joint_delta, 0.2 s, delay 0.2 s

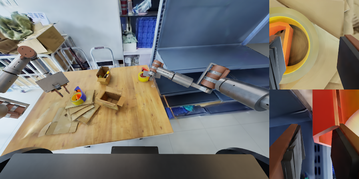R joints -26 82 26 -60 12 77 -105, 811 -166 68, 72 -17 -67, 23 97 0, 20. L joints -118 -41 102 -96 -88 118 95, 526 505 142, -36 -34 -87, -70 71 1, 37. Torso joints 497. Base. Head 0 52. Camera 156 -3 652, 63 1 -78, 0 -100 0

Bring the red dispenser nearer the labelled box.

R500502501500498501501480 L500500500500500500500499
